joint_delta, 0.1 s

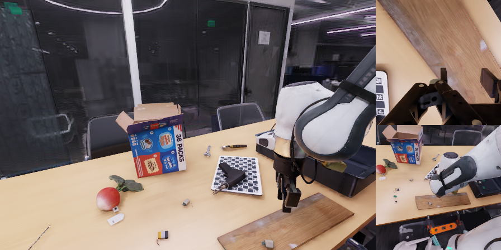R joints 13 -9 -8 -164 -7 154 -39, 350 28 109, -3 -5 -100, -75 66 -1, 50. Camera 106 480 506, 83 -46 -32, -49 -87 -2

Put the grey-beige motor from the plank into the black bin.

R537495520481531532511501
